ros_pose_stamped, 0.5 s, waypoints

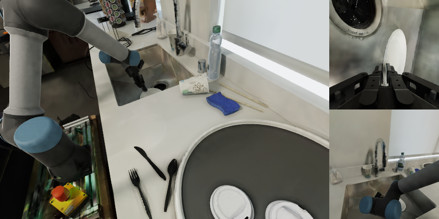R 423 347 53, 20 -67 -71, 20 -68 70, 6. Camera 302 -478 627, 19 70 -69, 91 -38 -14
pose: {position: {x: 0.4227, y: 0.3468, z: 0.0532}, orientation: {x: 0.915, y: 0.135, z: 0.056, w: 0.377}}
gripper: {position: 0.0062}

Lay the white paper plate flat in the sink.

pose: {position: {x: 0.4212, y: 0.3525, z: 0.0298}, orientation: {x: 0.914, y: 0.135, z: 0.056, w: 0.379}}
gripper: {position: 0.0002}
